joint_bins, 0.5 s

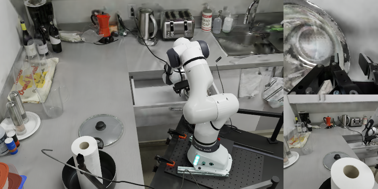R joints -48 59 -16 -95 -2 153 6, 259 -601 -132, -22 -13 -97, 84 48 -25, 41. Camera -77 952 1165, 31 -71 -64, -92 -40 0

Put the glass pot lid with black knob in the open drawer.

133 114 125 119 128 122 128 122
